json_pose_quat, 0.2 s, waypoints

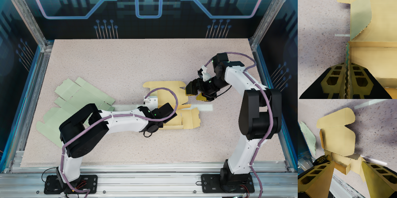R 354 -194 88, 6 56 -82, 0 -83 -56, 60. L 281 -5 30, 57 2 -82, 2 -100 -1, 6. Camera -163 7 951, 50 -1 -86, -1 -100 0
{"right": {"position": [0.354, -0.194, 0.088], "rotation": [0.295, -0.955, 0.009, -0.027], "gripper": 0.060}, "left": {"position": [0.281, -0.005, 0.030], "rotation": [0.009, -0.953, -0.007, -0.301], "gripper": 0.006}}

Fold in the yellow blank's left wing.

{"right": {"position": [0.364, -0.190, 0.090], "rotation": [0.321, -0.947, -0.001, -0.015], "gripper": 0.059}, "left": {"gripper": 0.004}}
